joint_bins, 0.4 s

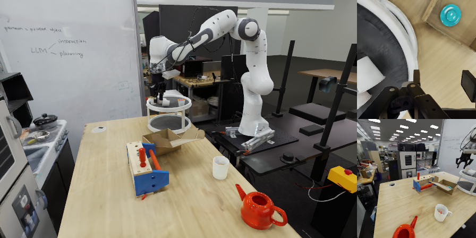R joints -12 8 -2 -110 -1 121 36, 584 -140 249, 2 -2 -100, 77 64 0, 56. Camera 904 944 610, -35 -85 -39, -92 38 0

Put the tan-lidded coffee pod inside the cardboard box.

107 147 116 159 132 114 86 200
